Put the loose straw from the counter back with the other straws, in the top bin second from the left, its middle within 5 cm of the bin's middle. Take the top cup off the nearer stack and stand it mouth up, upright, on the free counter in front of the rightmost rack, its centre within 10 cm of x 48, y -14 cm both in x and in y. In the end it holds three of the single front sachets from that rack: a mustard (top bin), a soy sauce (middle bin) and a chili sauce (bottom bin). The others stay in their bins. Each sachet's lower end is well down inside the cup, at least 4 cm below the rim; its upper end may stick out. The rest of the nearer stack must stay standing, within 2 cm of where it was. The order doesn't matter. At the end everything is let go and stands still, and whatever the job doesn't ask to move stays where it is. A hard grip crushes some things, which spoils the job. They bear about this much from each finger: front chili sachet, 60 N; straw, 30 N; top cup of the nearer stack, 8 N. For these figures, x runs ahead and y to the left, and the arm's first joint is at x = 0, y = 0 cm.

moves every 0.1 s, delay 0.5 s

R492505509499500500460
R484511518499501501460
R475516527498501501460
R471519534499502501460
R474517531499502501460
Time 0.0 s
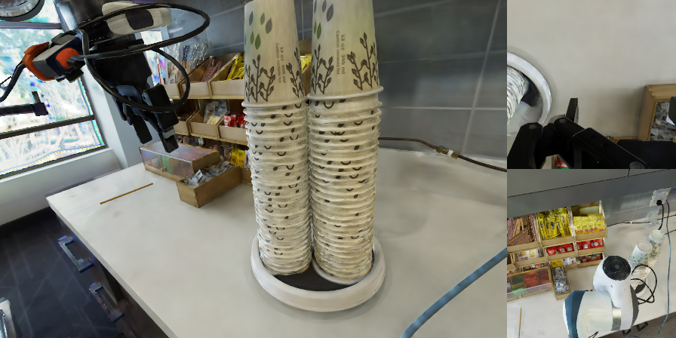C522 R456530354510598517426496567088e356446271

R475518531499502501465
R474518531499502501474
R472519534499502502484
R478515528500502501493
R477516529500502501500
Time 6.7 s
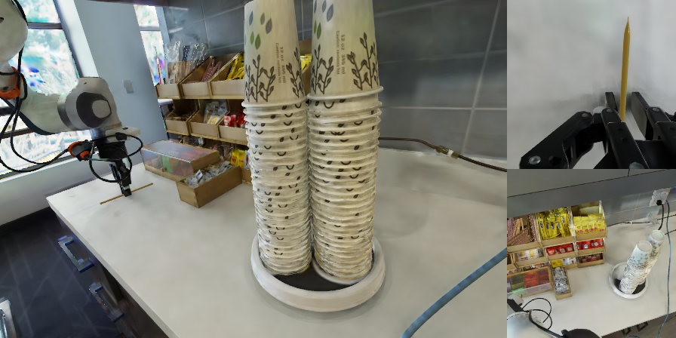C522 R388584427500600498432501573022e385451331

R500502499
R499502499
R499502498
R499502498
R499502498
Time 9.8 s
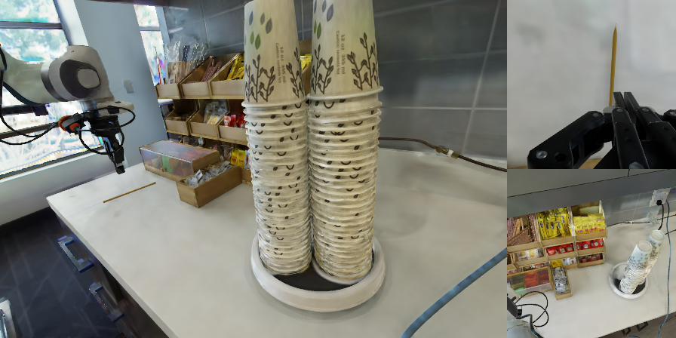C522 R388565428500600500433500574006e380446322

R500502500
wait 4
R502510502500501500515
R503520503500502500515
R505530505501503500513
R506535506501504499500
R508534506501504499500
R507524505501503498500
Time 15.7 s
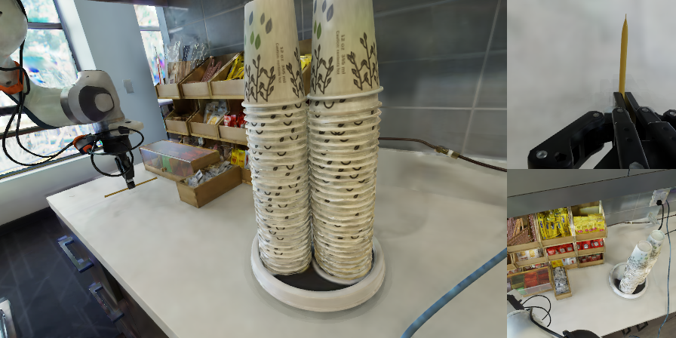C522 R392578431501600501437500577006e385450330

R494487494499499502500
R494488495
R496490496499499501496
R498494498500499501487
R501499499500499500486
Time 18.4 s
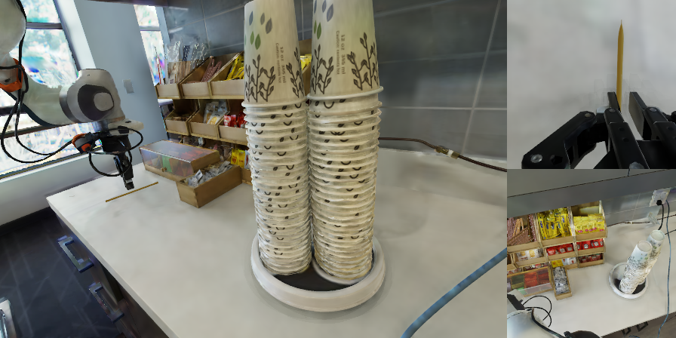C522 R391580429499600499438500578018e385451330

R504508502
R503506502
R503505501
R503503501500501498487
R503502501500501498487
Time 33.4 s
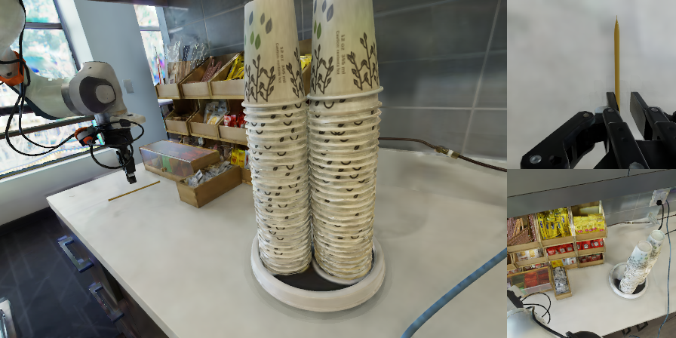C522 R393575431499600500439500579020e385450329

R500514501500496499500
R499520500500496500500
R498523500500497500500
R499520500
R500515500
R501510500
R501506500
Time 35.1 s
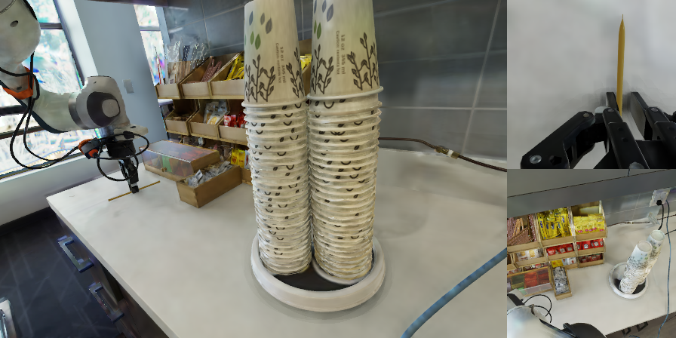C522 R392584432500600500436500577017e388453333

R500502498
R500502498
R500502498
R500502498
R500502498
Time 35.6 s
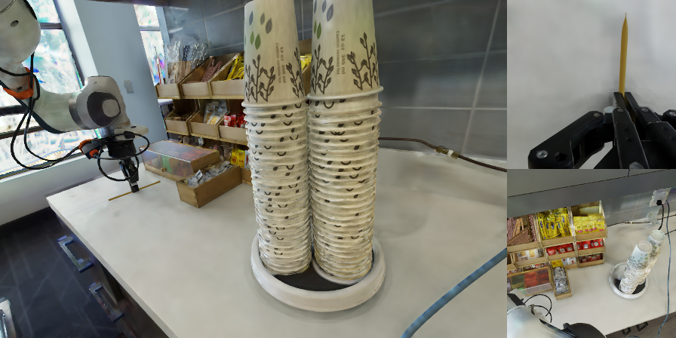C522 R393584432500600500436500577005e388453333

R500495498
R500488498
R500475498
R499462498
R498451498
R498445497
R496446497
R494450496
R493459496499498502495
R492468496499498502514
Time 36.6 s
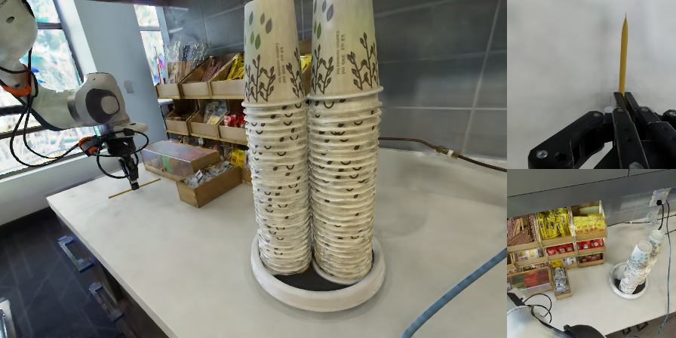C522 R393581432501600501437500578005e387452332

R492478496498498502500
R492485497498498502500
R492489497498498503493
R493490498498498503485
R493490498498498503488
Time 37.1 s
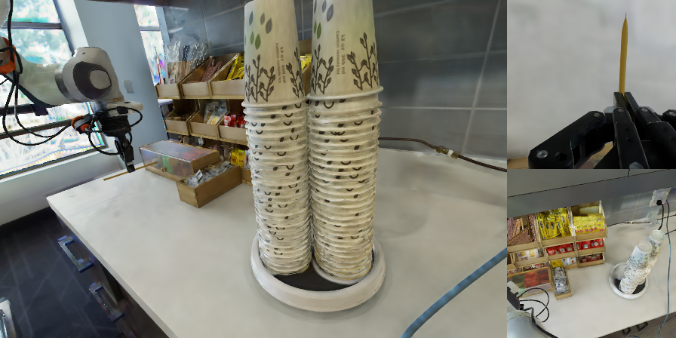C522 R395566433502600501438500578005e383448325

R493490498499498503500
R494491499
R497493499
R499496498
R501499499
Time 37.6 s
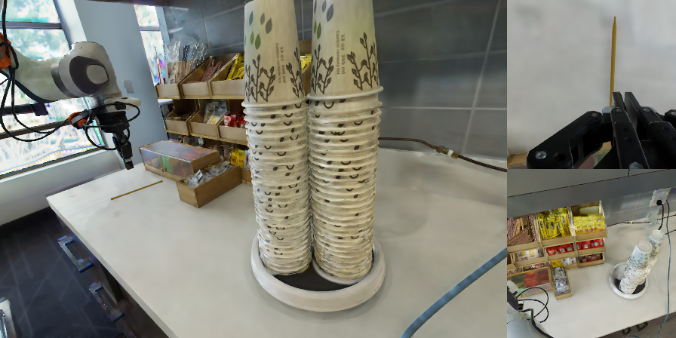C522 R394563432502600501437501578006e382447323

R502501499
R502502499
R501502499
hold
hold
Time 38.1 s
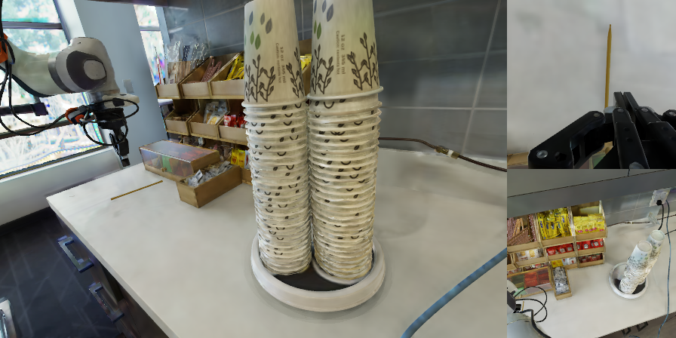C522 R392561432500600500436500577005e382447323

hold
hold
hold
hold
hold
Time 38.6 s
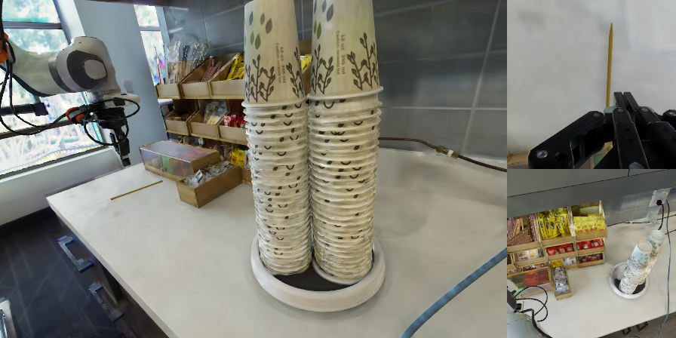C522 R393561432500600500436500577005e382447322

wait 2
R501508502500500500515
R502516502500501500515
R504530503500502499512
R506540505
R506537505
R508535505500503499500
R508530505500503498500
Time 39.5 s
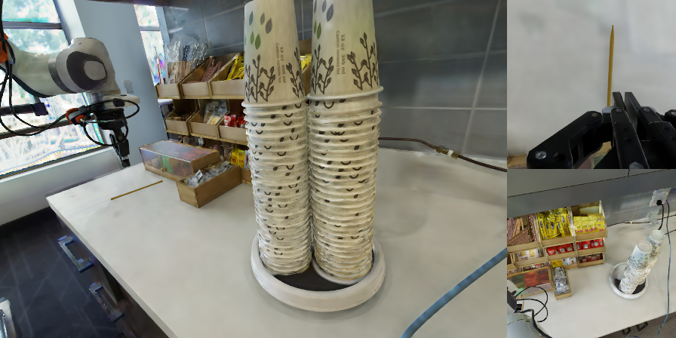C522 R392562431499600500436500577017e382447323

R508526505501503498500
R507523505501502497500
R506520504500502497500
R505517504500501497500
R505513504
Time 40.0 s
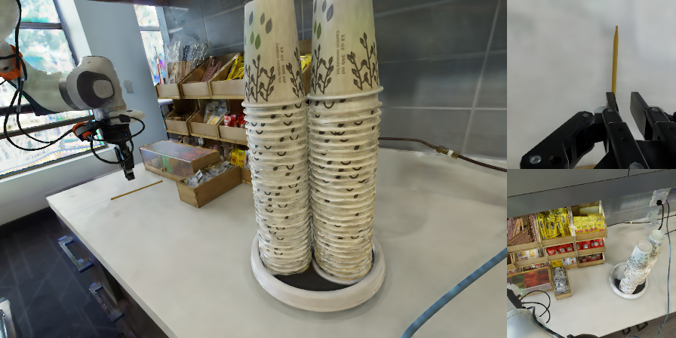C522 R393573431498600499437499578020e385449328

R505511504
R504511504
R504510503500501497500
R504510503500501497500
R504510503
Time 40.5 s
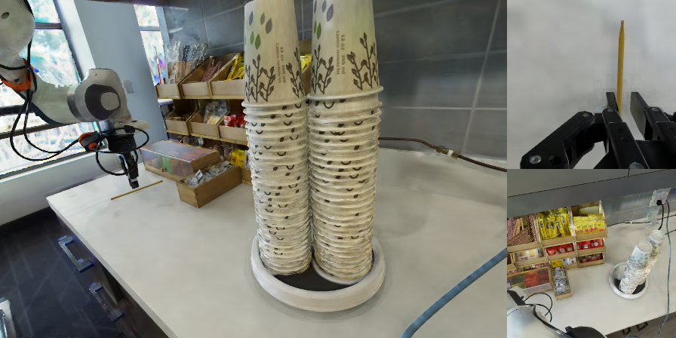C522 R394580432498600499438499579020e387452331

R504509503
R503508503
R503506503
R503505503501501497485
R503504503501501497485
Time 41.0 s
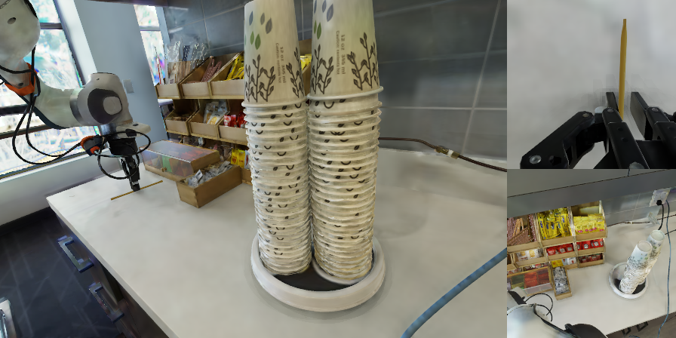C522 R394583432498600499438499579020e388453333

R503504503501501497488
R502503502
R501503501
R501503501
R501503500
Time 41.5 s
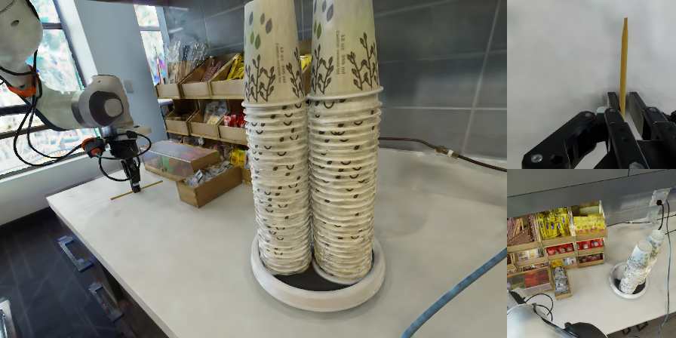C522 R394584432498600500439499579008e388453333

R501503500
R501503500
R500503500
R500503500
R500502499
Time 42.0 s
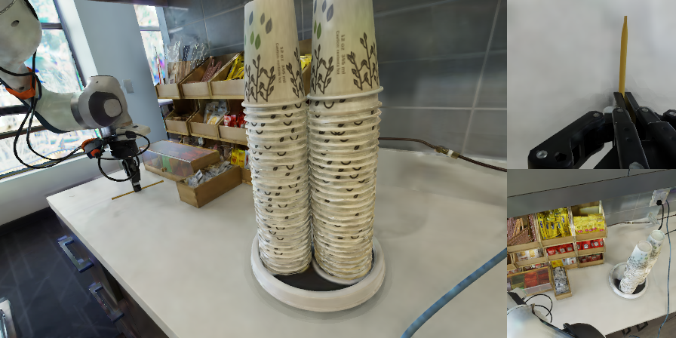C522 R395584433500600500439500579006e388453334

R500502499
R500502499
R500502499
R500502499
R500502499
R500502499
R500502499
R500502499
R500502499
R500502499
R500502499
R500502499
R500496499
R501490499
R504488492
R507485485
R511485477
R513485470
R513485466
R513484465
R512484465
R511484466
R511483467
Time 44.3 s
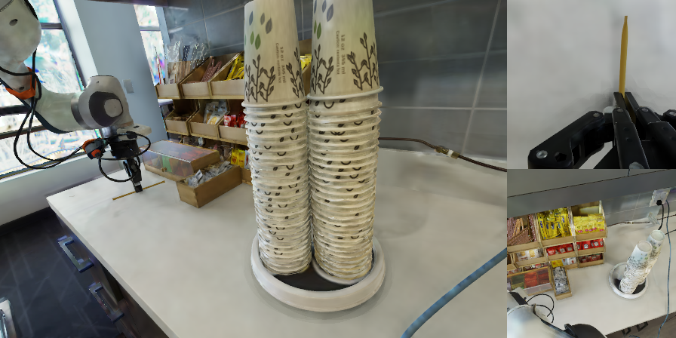C522 R397584430501600500440501580006e387452332

R511482468
R511477469
R511473471
R510467475
R509463478
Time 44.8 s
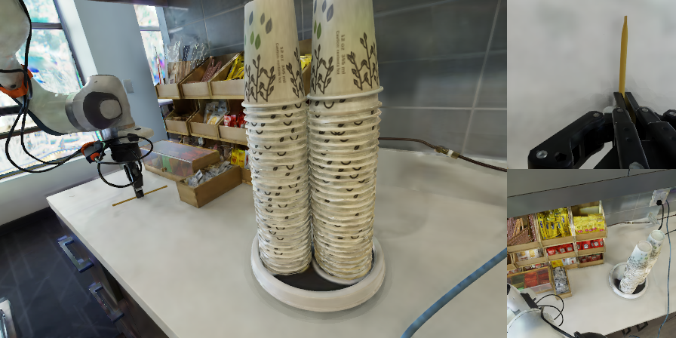C522 R402584419501600499440501580006e386449325

R508460479
R507459479
R507459479
R506460479
R506460479
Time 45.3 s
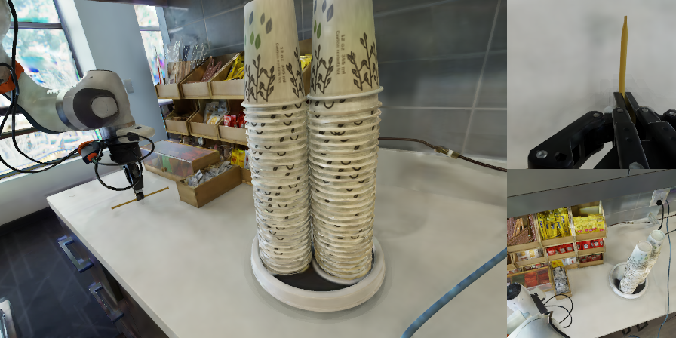C522 R407580411501600500440501580006e383445318

R506461479
R504464480
R503467482
R499474485
R497480489
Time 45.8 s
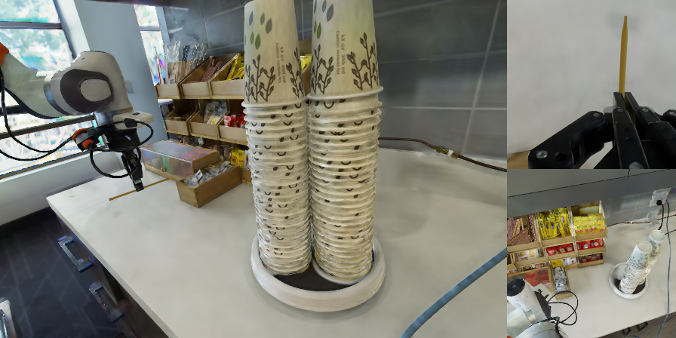C522 R411571407501600500440501580006e379443311

R495485491
R495488492
R495488493
R495488493
R497488494
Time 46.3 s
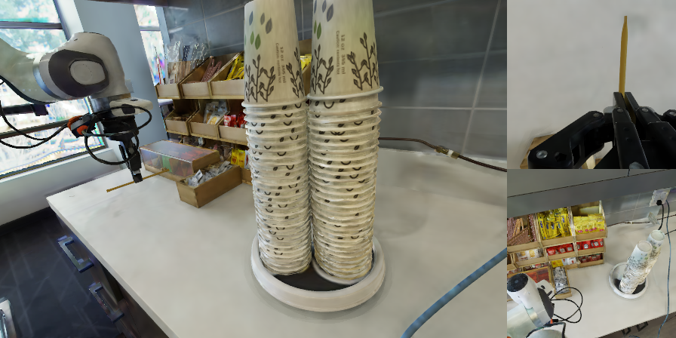C522 R414563403502600500440501580006e375442304

R498491496
R498495498
R498500499
R499502500
R500503501
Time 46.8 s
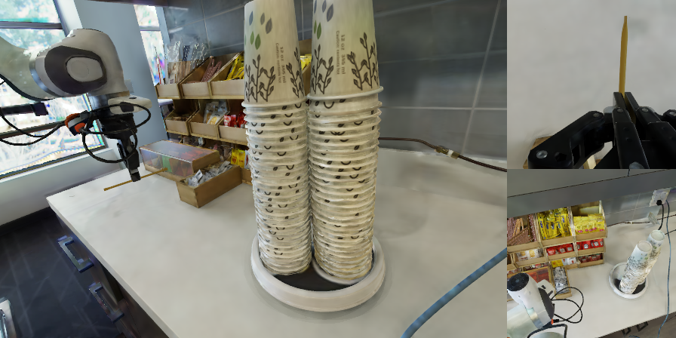C522 R413561402500600500440500580006e374442303

R501502502
R501501503
R501501503
R500501503
R500501503
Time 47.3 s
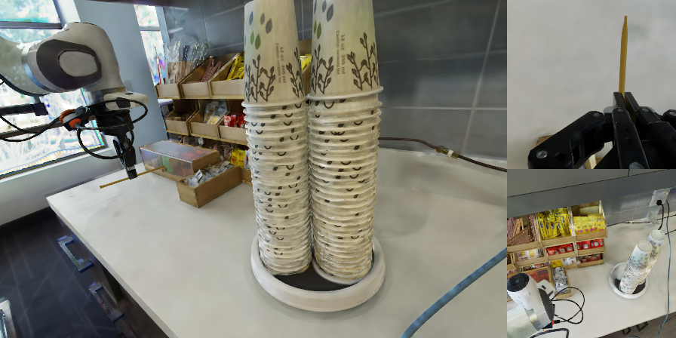C522 R413559400500600500439500579006e372441300

R500501503
R501501503
R503495505500498498494
R505489507501496496514
R507482509501493493500
R509477509501491490500
R511472509502490488492
R511468508502489487485
R512465507502489486488
R512464507502488486500
R512464507502488486500
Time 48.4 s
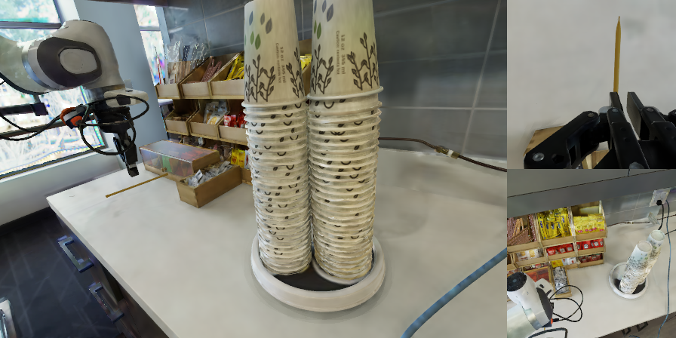C522 R413557402503600501436501577017e372441300

R512465506502488486500
R512465506502488486500
R512466507502488485495
R512465508503488485514
R512465509503488485500
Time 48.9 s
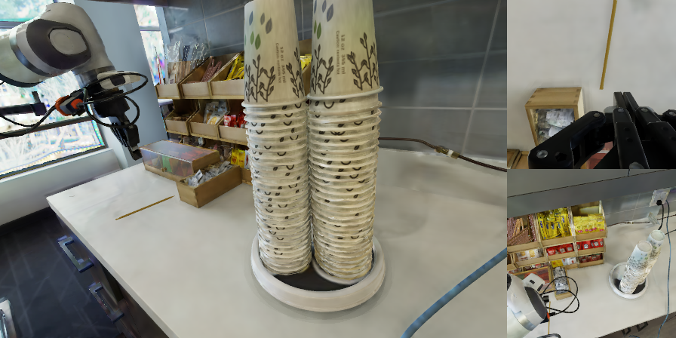C522 R417547407516598506427508568005e369441298

R512465509503488486500
R512465509503488486493
R513465509503488486486
R513465509503488485488
R513465509503488485500
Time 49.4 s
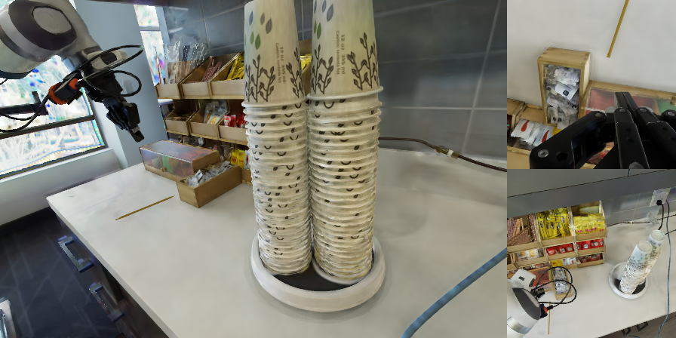C522 R420536411530595512420518558007e366441294

R512464509503488485500
R512464509503488485500
R512464510503488486500
R512464510503489486495
R512464510503489486514
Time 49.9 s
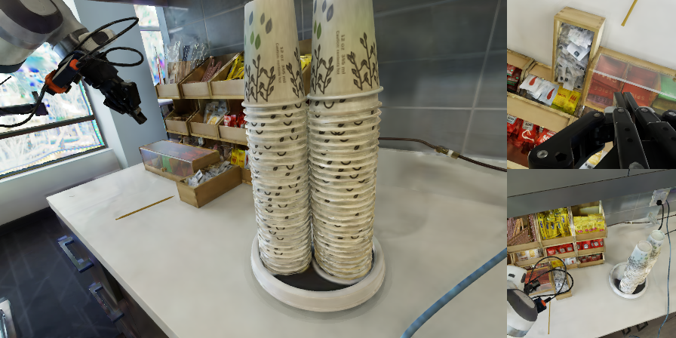C522 R424523416543588521416530546005e363442290

R512465511503489485500
R512465512503489485500
R512466513503490486493
R512467514503491486486
R512468516503492486488
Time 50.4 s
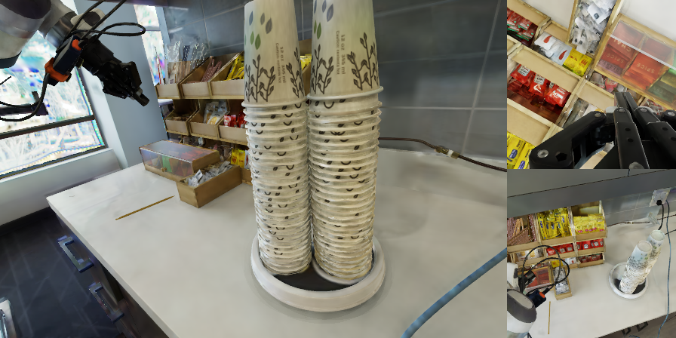C522 R427513420551580530416540537003e361442288

R513469518503492487500
R513471521503493488500
R514473523503495488500
R514477527503497489500
R514480530504498491495
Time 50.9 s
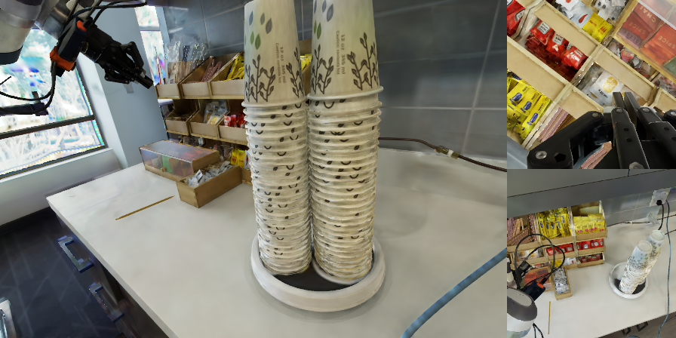C522 R432502425559571539419552529006e360442287

R514484534504501493514
R515487535505503494500
R516489537505504495500
R515491535505506496493
R512493527504505497486
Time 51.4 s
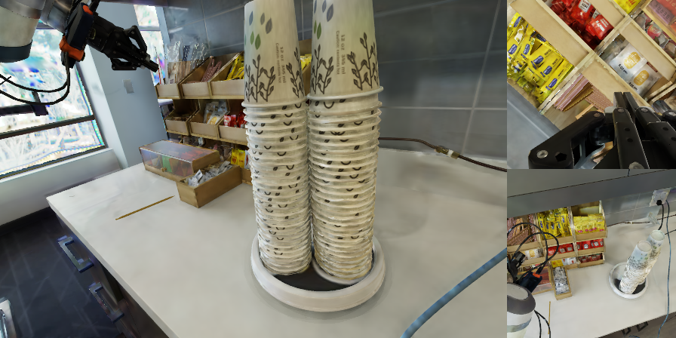C522 R437493432566560545426563525003e360442292

R510493525503505497488
R509492521503504497500
R508492520503504497500
R508493517503503497500
R506494514503503497500
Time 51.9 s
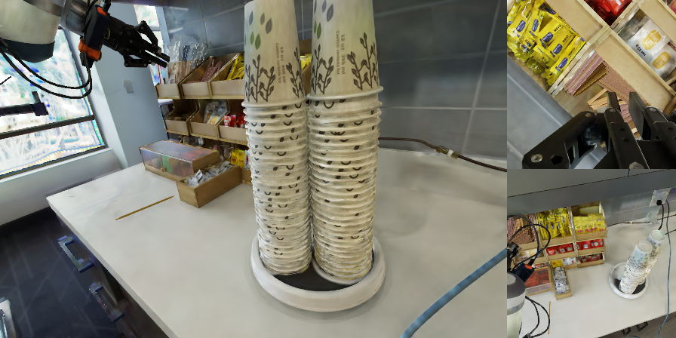C522 R441490442571554545431566531008e366442300

R506494512502503497495
R505494512502503497514
R504494512502503498500
R504494513502502498500
R504495510502502498493
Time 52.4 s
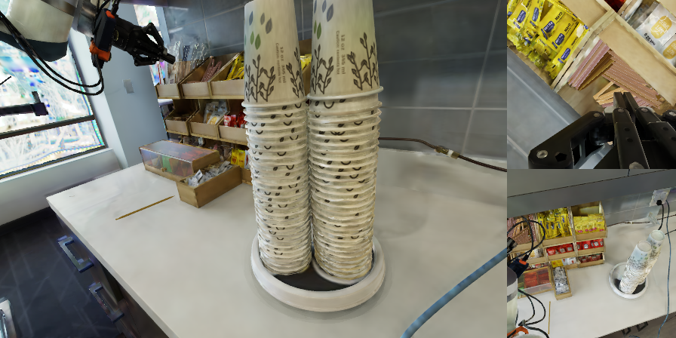C522 R444489447574552543433566534005e371442305

R503495508502501498486
R502495505502501498488
R501495504
R500495503
R500496502
